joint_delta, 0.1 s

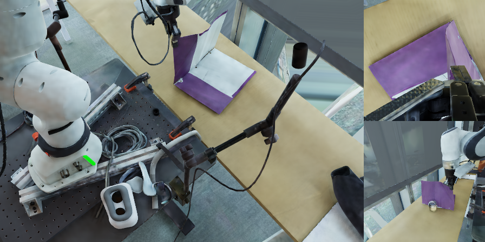R joints 32 15 -12 -133 -15 142 49, 482 139 222, 0 -20 -98, 29 94 -20, 2. Camera 15 -503 990, 32 41 -86, 79 -62 0

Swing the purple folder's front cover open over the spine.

R532541493554452445554498
